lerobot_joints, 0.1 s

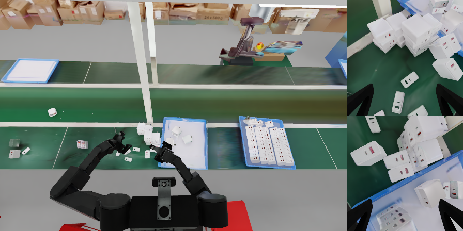R joints -21 2 35 -104 -2 26 80, 421 33 145, 57 28 -77, 78 -49 40, 86. L joints 35 -57 -47 91 62 -21 -35, 477 265 161, 52 -54 -66, -71 -70 1, 81. Camera -116 -16 1338, 57 -3 -82, -2 -100 2
{"right_j1.pos": -21.2, "right_j2.pos": 1.7, "right_j3.pos": 34.8, "right_j4.pos": -103.6, "right_j5.pos": -1.6, "right_j6.pos": 26.0, "right_j7.pos": 80.0, "right_grip.pos": 86, "left_j1.pos": 35.3, "left_j2.pos": -57.2, "left_j3.pos": -47.4, "left_j4.pos": 91.2, "left_j5.pos": 61.8, "left_j6.pos": -20.7, "left_j7.pos": -35.2, "left_grip.pos": 81}

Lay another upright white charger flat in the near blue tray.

{"right_j1.pos": -22.8, "right_j2.pos": 0.6, "right_j3.pos": 36.8, "right_j4.pos": -101.1, "right_j5.pos": -1.6, "right_j6.pos": 27.7, "right_j7.pos": 80.3, "right_grip.pos": 86, "left_j1.pos": 34.6, "left_j2.pos": -60.3, "left_j3.pos": -46.5, "left_j4.pos": 89.6, "left_j5.pos": 62.5, "left_j6.pos": -23.4, "left_j7.pos": -32.9, "left_grip.pos": 83}
